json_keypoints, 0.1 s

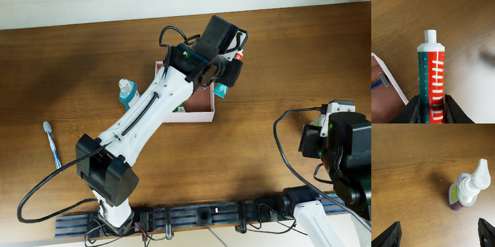R 171 -287 246, 63 -25 -73, -23 -97 13, 65. L 360 -97 246, 38 -50 -78, -61 -77 20, 20. Camera -3 45 865, 33 -1 -94, -8 -100 -1
{"right": {"points": [94.5, -257.6, 333.9, 180.4, -246.2, 240.6, 161.0, -328.0, 251.3]}, "left": {"points": [315.3, -36.9, 339.5, 348.1, -112.4, 249.9, 372.7, -81.4, 241.9]}}

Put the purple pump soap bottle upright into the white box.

{"right": {"points": [83.9, -291.7, 269.8, 179.5, -291.0, 184.3, 139.5, -371.9, 186.6]}, "left": {"points": [334.7, -93.8, 290.7, 376.8, -146.1, 189.8, 390.0, -115.8, 185.1]}}
